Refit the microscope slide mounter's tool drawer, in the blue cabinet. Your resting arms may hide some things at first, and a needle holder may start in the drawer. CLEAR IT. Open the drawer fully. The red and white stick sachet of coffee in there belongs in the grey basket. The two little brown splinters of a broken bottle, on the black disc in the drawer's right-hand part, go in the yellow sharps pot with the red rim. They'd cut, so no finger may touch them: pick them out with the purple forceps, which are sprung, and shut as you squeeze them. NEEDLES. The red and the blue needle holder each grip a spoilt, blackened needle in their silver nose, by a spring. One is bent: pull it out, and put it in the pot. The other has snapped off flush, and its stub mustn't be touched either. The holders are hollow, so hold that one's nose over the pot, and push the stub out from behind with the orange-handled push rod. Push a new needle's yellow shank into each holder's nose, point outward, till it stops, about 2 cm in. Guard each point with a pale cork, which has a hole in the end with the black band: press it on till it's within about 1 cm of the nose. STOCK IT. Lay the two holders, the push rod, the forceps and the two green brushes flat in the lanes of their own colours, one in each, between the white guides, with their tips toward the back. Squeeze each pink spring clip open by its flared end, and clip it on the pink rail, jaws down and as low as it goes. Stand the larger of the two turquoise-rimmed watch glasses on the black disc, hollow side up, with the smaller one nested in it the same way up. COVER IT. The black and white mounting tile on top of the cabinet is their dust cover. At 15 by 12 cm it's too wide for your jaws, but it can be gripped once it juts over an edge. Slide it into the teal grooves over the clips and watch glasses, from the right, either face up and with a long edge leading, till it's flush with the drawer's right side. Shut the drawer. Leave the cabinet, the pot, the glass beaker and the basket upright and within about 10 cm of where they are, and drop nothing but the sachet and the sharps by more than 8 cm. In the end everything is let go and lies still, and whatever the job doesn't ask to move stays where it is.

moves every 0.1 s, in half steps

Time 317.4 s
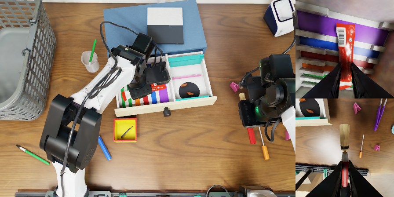C570 R571675299500599510599498512014 L497707330514599503532499405022

R492362498545500502490 L503396505
R484334493558500504490 L509360520510500497490
R459336505553498509490 L510332522520496491490
R435348518545498514490 L506322515526492490490
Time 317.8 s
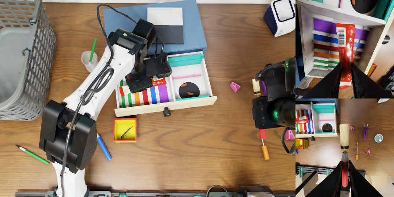C570 R568649298498592538599497513014 L497691329513599501533496406022

R403390548526498518490 L495310496533484486490
R385424569510500522490 L490296483540476482490
R367470574496502521490 L475294464541470479490
R359498572489504518490 L466300452540468477490
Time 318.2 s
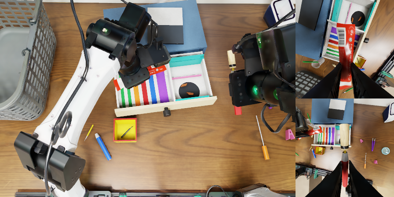C570 R547637309486589543598506519014 L494664325519597516544507410022

R355520556487506514490 L434320457538456478490
R355530552488508511490 L408338467534446479490
R361550550485508506490 L370372493527432483490
R365566553483508503490 L348400512522426486490
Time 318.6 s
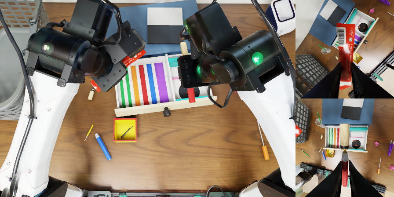C570 R523644318482592533597512520014 L480642321521591535568512428022

R379590554482508496490 L336436526515424489490
R389606555482508492490 L335456528509426492490
R413622553479508487490 L332466516509428495490
R429634554480506484490 L333470509509430495490
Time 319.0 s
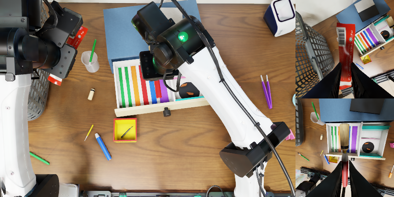C570 R505663328488597521598509516014 L451638327507590544592510463022

R450642546479504482490 L334478494507430496490
R461646536479502479490 L335480485507432496490
R469624527484502484490 L336482482507430496490
R476604518488502486490 L335484485509430495490
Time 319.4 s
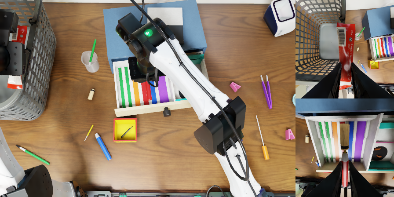C570 R500687334499600506599500514014 L422638325493590544600507503022

R483556510496500493490 L344498516510428494490
R485522506 L350508547511426496490
R487500505 L384518572510434497490
R488498502 L412522579510442497490
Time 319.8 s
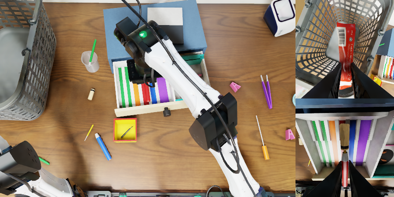C570 R499691335500600504599499514014 L400644334482589541593502537022

R489500501 L448502550509460500490
R491504500 L471482518509474504490
R493504499 L487468501508486507490
R498504501 L492464498509492509490
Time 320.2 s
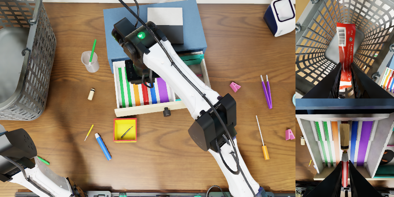C570 R498691335500600506599499514014 L395647339479590539587499549022

R501504502 L494466497509496509519
R501504502 L494470497507498508519
R500504500 L495472496507498508515
L498476497506500506500
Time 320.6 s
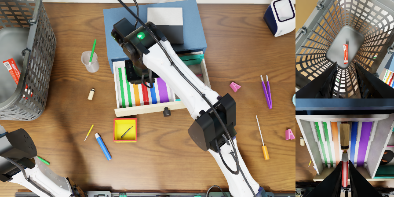C570 R498692335501600506599498514014 L394645339476588540586500550039

L502486495
L502488495
L503488496
L503492496
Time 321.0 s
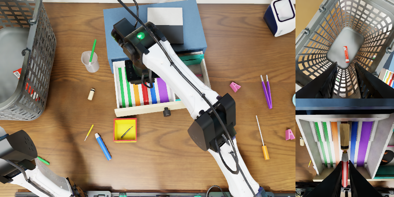C570 R498692335501600506599498514014 L394643339475587542586501551039

hold
L500504500
L500506500
L500506500
L500506500
L500506500
L500506500
L502506499
L500506500
L500504500
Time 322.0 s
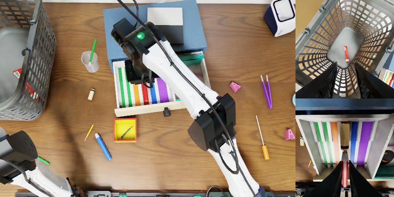C570 R498692335501600506599498514014 L394643339475587542586501551039

hold
hold
R502528499 L522486462499496498491
R502556499 L542472424498490497491
R510564490 L555454382502484499495
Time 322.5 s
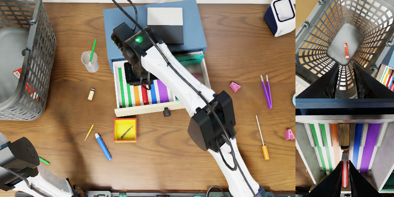C570 R497700336501600506599498514014 L398642332476588540586501551031

R513542486 L557442360507478501500
R507514492 L548450349508470502500
R507502492 L538464348507466501500
R507498492 L524482347507462501500
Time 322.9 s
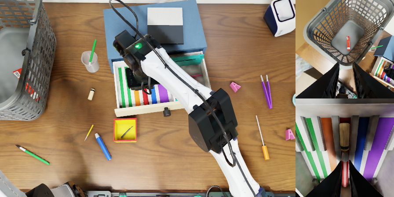C570 R498706336501600506599498514014 L408632306469585542580499560031

R507496492 L520490347510460501500
R507496492 L523518352510456501500
R505496493 L525544357510454501500
R505496493 L503592407503458494500
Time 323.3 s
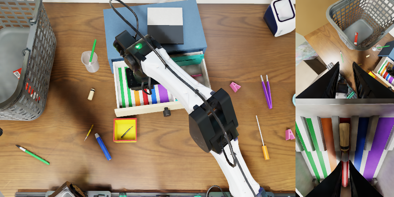C570 R498706336501600506599498514014 L413634281457581541565496576031

R505496493 L478624453498462488500
R505496493500500500514 L459650500487472477500
R505498493499500498509 L454660524482480471500
R503498494499500498506 L462658526481484474500
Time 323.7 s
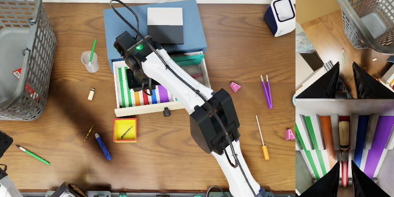C570 R498706335501600506599498514024 L407657280459585532555495583031

R503496496 L470662519479484475500
R503496498 L487666505479484475500
R502496499 L498666497479486475500
L513658486478488478500
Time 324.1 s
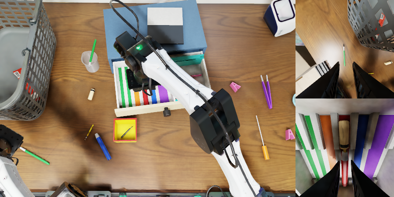C570 R498706335501600506599498514023 L404685283468592521550497586031

L522652478478488478500
L525620475480488481500
L524594473485490485500
L514552483491492491500
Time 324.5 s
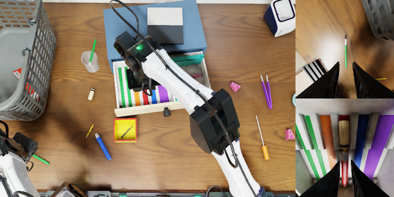C570 R498706335501600506599498514023 L407704280476596513548500588031

L508528489493494495500
L502512495494494497500
L502510495495494498500
L502510495495494498500
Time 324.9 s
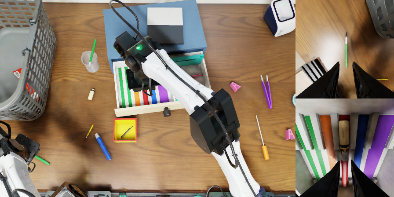C570 R498706335501600506599498514023 L408705279477596512547500588031

L502510495496494497500
L502508495496496497500
L501506497
hold
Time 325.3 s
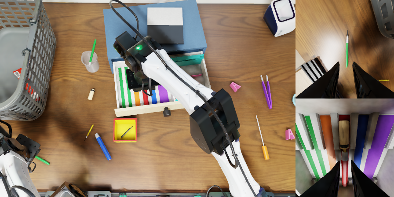C570 R498706335501600506599498514023 L408706279477597510545501589031

hold
hold
hold
R500468500 L496528505
R500440500 L494558510
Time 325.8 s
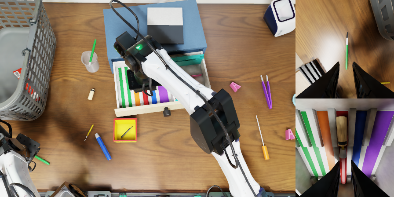C570 R499704333503600504599496514023 L407709280476596511545501589031

R495402512507500508517 L498574505
R497384520510500510517 L503572501495500496500
R542402538511502515509 L500552500
R585432558513504518500 L502536499
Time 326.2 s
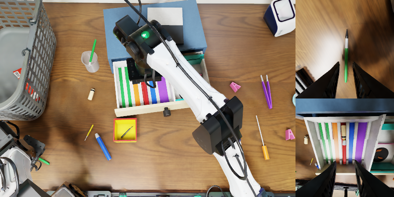C570 R501685335498599510599500513039 L406720281477597510545501589031

R636468554510506517500 L500526500
R661484545510504517500 L500524500
R662500510512500516500 L502516499
R653514490513494515500 L501508497
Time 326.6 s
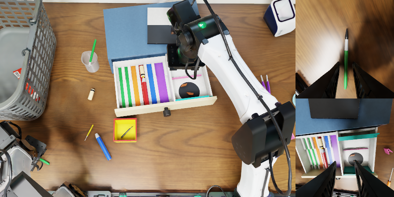C570 R529681342492597521600507505039 L406723281477597511545501589031

R650532478514492513500 L503506496
R649542479516492512500 L503506496
R649554483517492509500 L504506495
R644560488518492508500 L504506495
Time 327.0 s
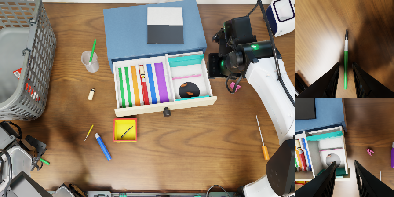C570 R556686340489593535599511502039 L406723281476597511545501589031

R641564494519490505500 L504506495
R639568498520490503500 L504506495
R638566496522490499500 L504506495498500497469
R637566490523490496500 L504506495498500497469
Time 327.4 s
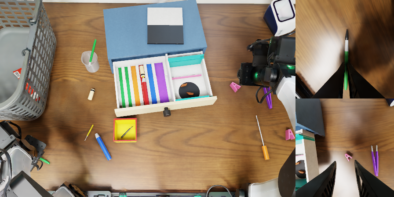C570 R583696341492587548600509499039 L406723282477597511545501589008

R633562476523490492500 L503506494496500497491
R628558467521490488500 L503504494496500497494
R602550461516488488500 L505504493496500497494
R578540463515488489500 L503504494496500497494
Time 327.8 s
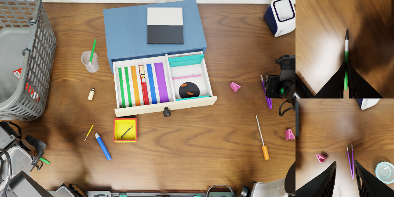C570 R606703337501581559600501496039 L406723282477597511545501589007

R535530476509486495500 L503504494
R508522486503486501500 L503504494
R494514497502488503500 L503504494
R495512498503490505500 L503504494
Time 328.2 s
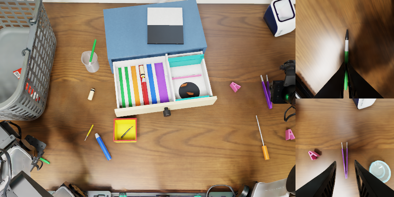C570 R609705335502580560600498499039 L406723282477597511545501589007

R496512497503492505500 L503504494
R496512497501494506500 L503504494
R495514496500496504500 L503504494
R495514496 L503504494
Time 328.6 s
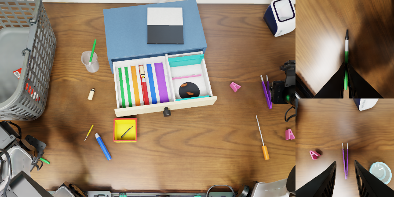C570 R609705334499579562600499502039 L406723282477597511545501589007

R498514497 L503504494
R499512498 L503504494
R500510500 L503504494
R500506500 L503504494
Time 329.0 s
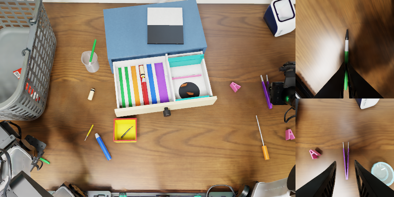C570 R609706334498579561600500502039 L406723282477597511545501589007

L503504494
L503504494
L503504494
L500466496497500499494
L496426497
L474374515507504508494
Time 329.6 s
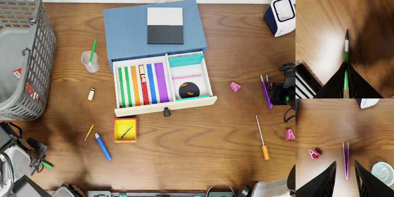C570 R609706334498579561600500502039 L409719278483598504545504589007

L440332545522506522494
L432308547527510531494
L445308533524512530494
L462308514523514528494
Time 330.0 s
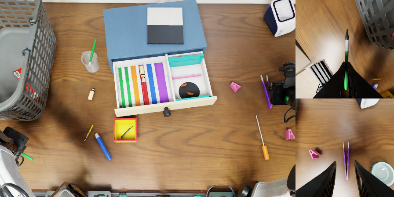C570 R609706334498579561600500502039 L402693282473596512547502588007

L474306503521514529494
L495306487521516529494
L512308477520516532494
L536314475520522532494
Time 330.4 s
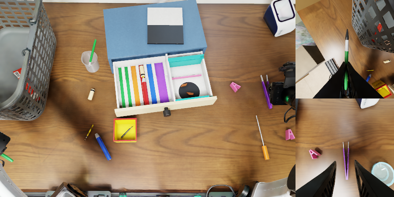C570 R609706334498579561600500502039 L402666278463591519551502586007

L555320479519526530494
L577338510520538523494
L594354541520548519494
L602396583517554509494
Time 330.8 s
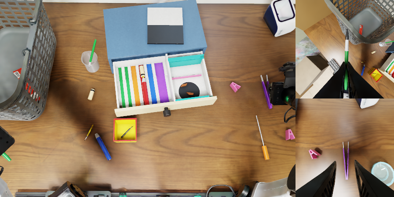C570 R609706334498579561600500502039 L417641281461585536570502571007

L600426604513550502494
L604464607504540495494
L613478599503534494494
L627484575506528494494
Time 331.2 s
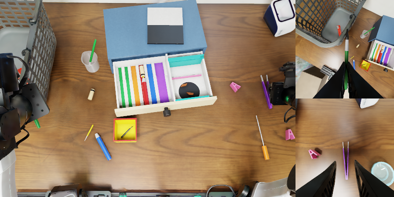C570 R609706334499579561600500502039 L438639301477587543590502544007

L634482555510526497494
L635492548508522498494
L632504552504518500494
L625526559501514502494
